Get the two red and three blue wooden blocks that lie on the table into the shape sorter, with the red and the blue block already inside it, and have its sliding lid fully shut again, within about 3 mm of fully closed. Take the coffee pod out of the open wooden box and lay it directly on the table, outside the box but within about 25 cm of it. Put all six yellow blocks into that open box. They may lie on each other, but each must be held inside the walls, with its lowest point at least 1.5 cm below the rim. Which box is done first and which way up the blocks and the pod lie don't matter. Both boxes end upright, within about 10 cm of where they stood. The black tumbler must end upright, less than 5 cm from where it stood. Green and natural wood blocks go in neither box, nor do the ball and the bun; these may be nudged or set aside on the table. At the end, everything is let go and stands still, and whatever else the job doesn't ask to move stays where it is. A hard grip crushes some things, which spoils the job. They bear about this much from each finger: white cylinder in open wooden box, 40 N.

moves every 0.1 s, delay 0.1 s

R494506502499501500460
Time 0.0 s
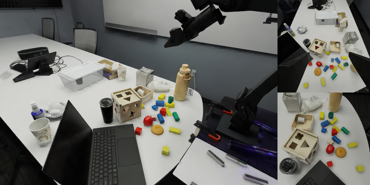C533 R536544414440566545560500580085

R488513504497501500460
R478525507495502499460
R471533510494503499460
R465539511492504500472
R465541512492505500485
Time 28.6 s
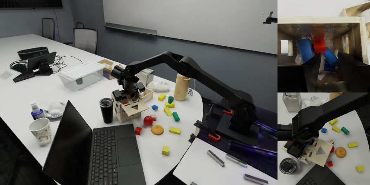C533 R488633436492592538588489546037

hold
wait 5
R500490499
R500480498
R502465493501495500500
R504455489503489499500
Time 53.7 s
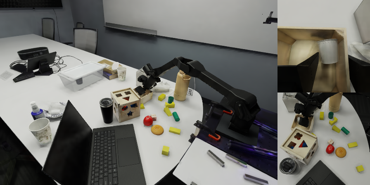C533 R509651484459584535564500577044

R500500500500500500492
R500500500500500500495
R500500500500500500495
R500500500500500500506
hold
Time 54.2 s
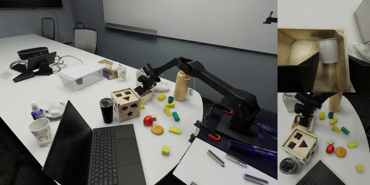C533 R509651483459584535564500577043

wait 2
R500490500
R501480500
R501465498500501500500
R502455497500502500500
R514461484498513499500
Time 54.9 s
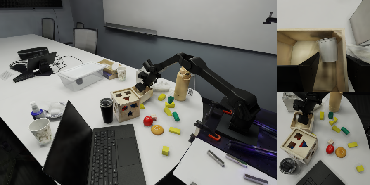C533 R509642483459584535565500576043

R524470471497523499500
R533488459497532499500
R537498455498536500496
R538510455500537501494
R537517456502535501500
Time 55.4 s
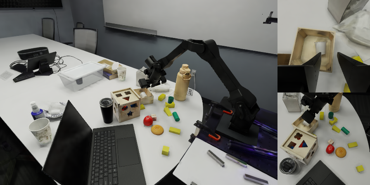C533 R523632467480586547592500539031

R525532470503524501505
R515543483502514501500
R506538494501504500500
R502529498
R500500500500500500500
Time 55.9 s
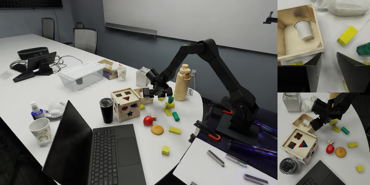C533 R532645456495585553599499511032

R500500500
hold
R501507499
R500501499
hold
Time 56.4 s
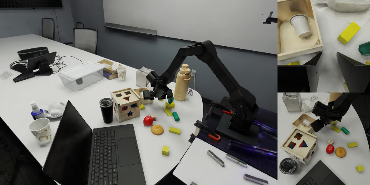C533 R533647456495585553599499511032

hold
R500492500
R500484500
R489475509497494499521
R478472517494488497521
R466472527492481497511
R461478530490478497500
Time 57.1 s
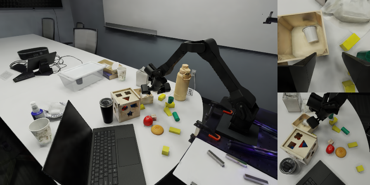C533 R527637460492588547598498521055

R463491530491479498500
R468500529493482499500
R481511519496490500500
R491515510499496500500
R497511504
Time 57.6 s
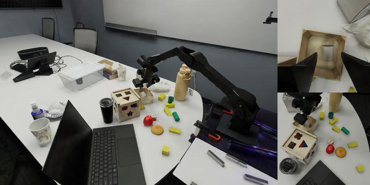C533 R512636472482593532588500548052

R500504502
hold
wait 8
R500502499500502499500
R500503500501504498500
R500504500502505498500
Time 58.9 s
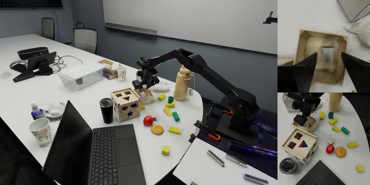C533 R512639473484593533588499547052

R500505499502504498500
R501505499501504499500
R501505500501504499500
R501506500501504498500
R500505500502503498500
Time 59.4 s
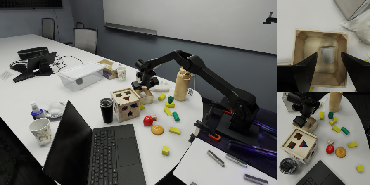C533 R512641473489592537592495540052

R500504500502504498500
R501505499501504498500
R501504499501503499500
R500504500
R500505500
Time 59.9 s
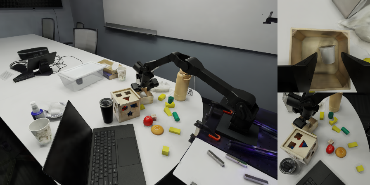C533 R512643473493591540593492535052

R500504501
R501505500
R500505500
R501505500500501499500
R500505500
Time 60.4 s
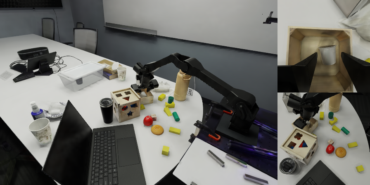C533 R512645473493591540593491535052

R500505501
R500505500
R500505500501501500500
R500505500
R500506500
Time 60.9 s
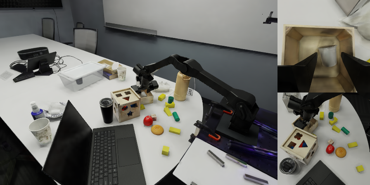C533 R512647473494591541594491533052

R500504500
R500503500
R500504500
R500506499
R500506499
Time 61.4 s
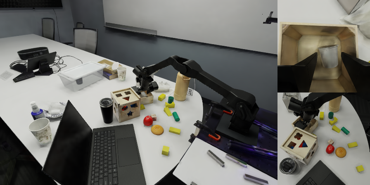C533 R512649473495591541594490533052

R499504500
R500504500
R500502500500500500495
R500501500500500500495
R500500500500500500492
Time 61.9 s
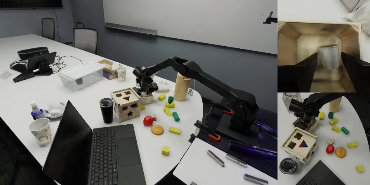C533 R512651473495591541594490533048

R500500500500500500492
R500500500500500500495
R500500500500500500492
R500500500500500500495
R500500500500500500495
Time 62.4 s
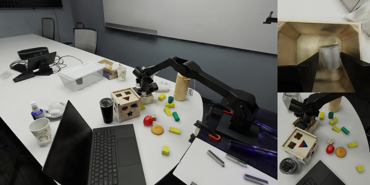C533 R512651473495591541594490533044

R500500500500500500506
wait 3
R500491500
R500481500
R504467495
R508458491500498500500
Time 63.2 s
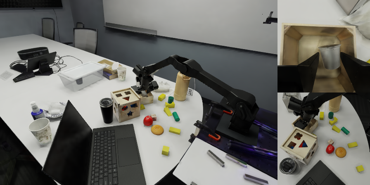C533 R512646473495591541594490533044

R519460478500494500500
R528465467499490499500
R534479459500488499500
R535488456500488500500
R533512459500489500500
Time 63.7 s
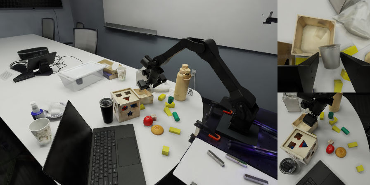C533 R524629459490591540589490545044

R530529464500490499500
R519542476500493499500
R509544488500496500500
R502536497
R501528498
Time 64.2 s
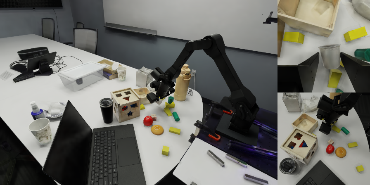C533 R535644447485591539582490556044

R499517500
R499512501
R500506500500500500518
R500502500500500500518
R500500500500500500511
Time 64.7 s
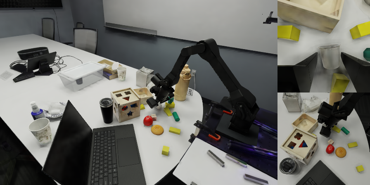C533 R535652446485591539582490556057

hold
hold
hold
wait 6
R501491498
R502482496
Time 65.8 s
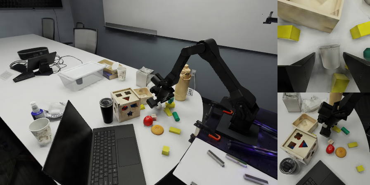C533 R535651446485591538582490556060

R504471500498508502500
R507465505495516503500
R508477515492527504495
R508492524491533504495
R509500528492537504492
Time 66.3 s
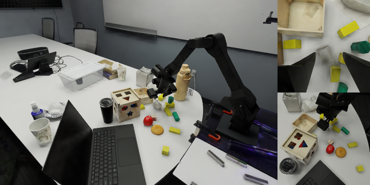C533 R537639450491593535594497533055

R509500527493537504500
R509500527494537503500
R509500527495538503500
R509499526497536501500
R509500524498534501500
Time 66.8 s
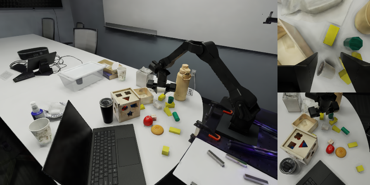C533 R542640463507597525595501468049

R506500518499525500500
R504500512500518500500
R502500506500508500500
R500500502
hold
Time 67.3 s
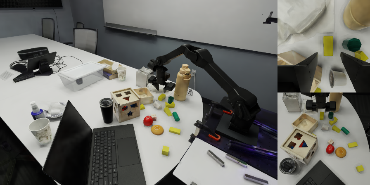C533 R544640470515597521579501439049

hold
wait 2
R502509502
R504518504500500499500
R506526506
R506529507
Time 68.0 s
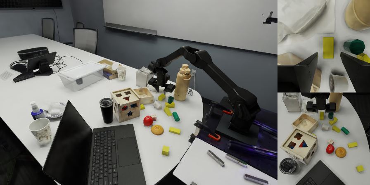C533 R545645471516597520579500439049

R503522506
R502516504
R501507503500500500470
R501502501500500500470
R500499501500500500482
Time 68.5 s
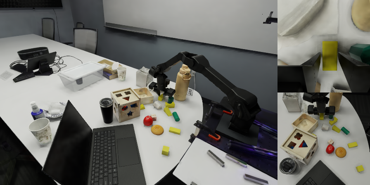C533 R546653473516597520579499439031

R499500500500500500494
R499499501501500500494
R500500501500500500494
R500500500500500500504
hold
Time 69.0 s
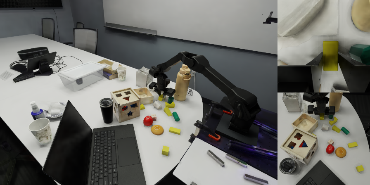C533 R546653473516597520579500439026

hold
hold
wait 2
R500491500
R500482500
R492468498500492500500
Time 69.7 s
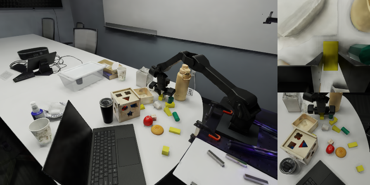C533 R546651473516597520579500439026

R484460495499485501500
R473455493499476501500
R468454492500471501500
R463466492501466500500
R460480491501463499500
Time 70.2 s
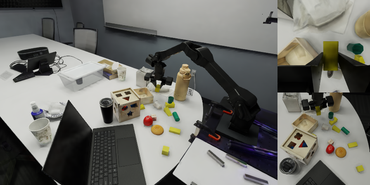C533 R535631471506597524595501470026

R459504491501463498500
R460521492501463498500
R469538493501472498500
R477545495501480498500
R489541498500490499500
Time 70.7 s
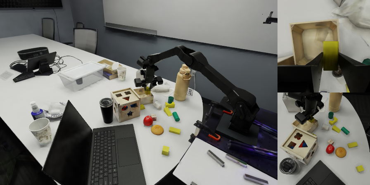C533 R517638467493597525596500527026

R496532499500496499500
R499521500
R499515500
R500507500500500500514
R500503500500500500511
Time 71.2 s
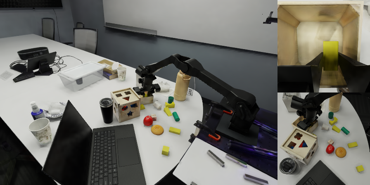C533 R515651466492597525594499533027

R500501500500500500507
hold
hold
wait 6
R501491500
R500480500
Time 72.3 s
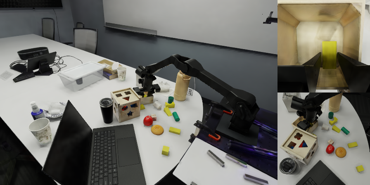C533 R515651466492597525594499533034

R506465497501501500500
R511455493502502500500
R530468482505505500540
R545484475507507501540
R554498470508508501532
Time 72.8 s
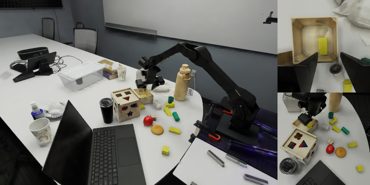C533 R523635462492595530596498529059

R552499472509508502510
R551499471510509502500
R552500470509509502500
R547505474508508502500
R542511477507506503500
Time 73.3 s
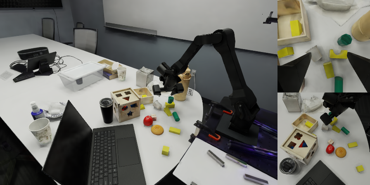C533 R549635448495590544599498515078

R525517487505504502500
R509520495
R499511500
R500504500
hold
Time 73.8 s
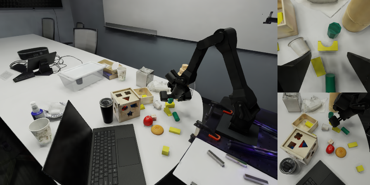C533 R558641443495587550599500510078

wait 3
R499507506
R499516510
R499522514
R498525515
R499520513
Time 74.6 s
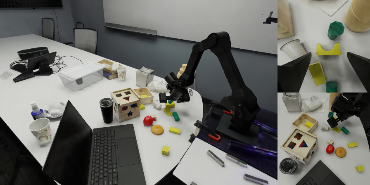C533 R557648447496587550600500510078

R499514509
R499506504500500500472
R499502501500500500472
R500500500500500500483
R500500500500499500494
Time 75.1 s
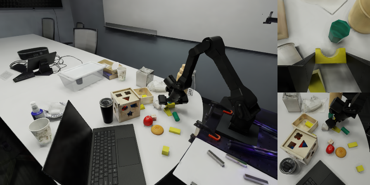C533 R557653450496587549600500510057

R500500500500499500494
R499500500500500500494
R500500500500500500504
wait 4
R499491500
R500482500
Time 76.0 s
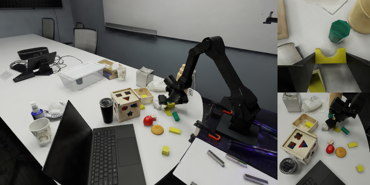C533 R557652450495587549599500510057

R488469501498490499500
R476462502496480498500
R461461505496470498500
R454464507497466499500
R449475515499466500500
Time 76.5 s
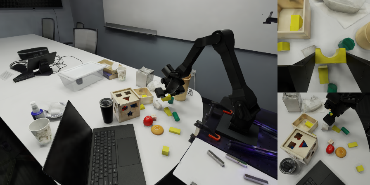C533 R546637451484589542592499539057

R448484521500469500500
R448494527501472501500
R450499529501475501500
R450504531502477502500
R451507531503479503500
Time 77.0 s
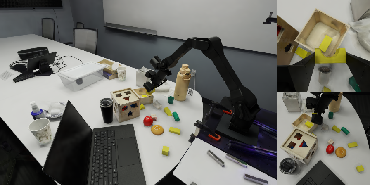C533 R521633463464589528562500578057

R459521526503484502500
R466531521502488502500
R479533513501494501500
R487528507
R494521504
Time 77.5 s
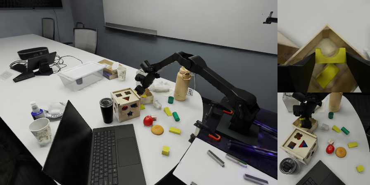C533 R504645473455587522544500590057

R496515503
R498506501500500500514
R499501500500500500511
R499499501500500500507
hold
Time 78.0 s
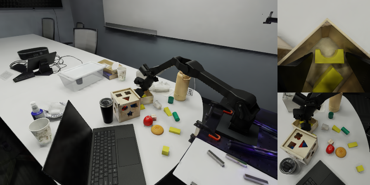C533 R503650474456587522544500590068

hold
hold
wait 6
R501491499
R503483498
R505465496
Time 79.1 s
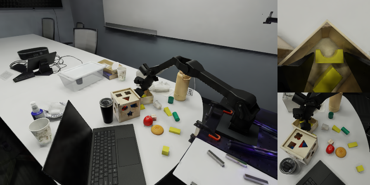C533 R503648473456587522544500590066

R507454494
R510458477499499498484
R514466463499499496484
R515486450498498494492
R515500446497498493509
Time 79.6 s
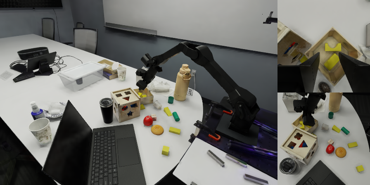C533 R507630463458589520542499591046

R515507444497499493500
R515507443497499493500
R515507444497499493500
R515507443497498493500
R515507443497498493500
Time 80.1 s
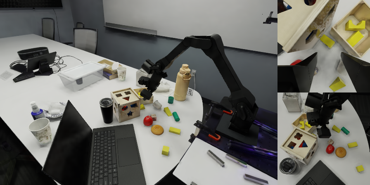C533 R515632435469594515540499592051

R515506444497498493500
R515506444497499493500
R514506443497499494500
R515507443497498494500
R515507444497498493500
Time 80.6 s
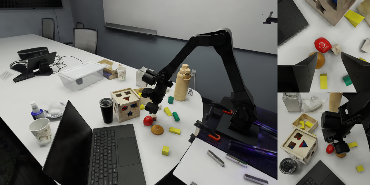C533 R523635407480598509537498593051

R515506445497498493500
R515506444496499493500
R516506443496499493500
R516506443497499493500
R514505446497498494500
